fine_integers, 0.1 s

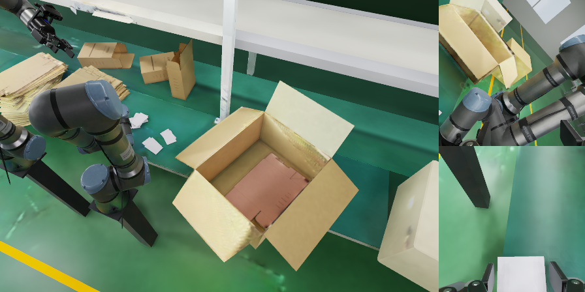R 263 -105 19, -6 42 -91, 99 14 0, 61. L 329 -19 497, -33 -89 -32, -67 -1 74, 75. Camera -237 -911 1115, 52 22 -83, 38 -92 0
26326,-10514,1894,-18263,-20996,-4055,6088,32869,-1920,49732,16527,-9375,2145,7486

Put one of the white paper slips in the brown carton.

26326,-10515,1760,-18236,-20995,-4046,6127,32867,-1922,49727,16535,-9383,2161,7516
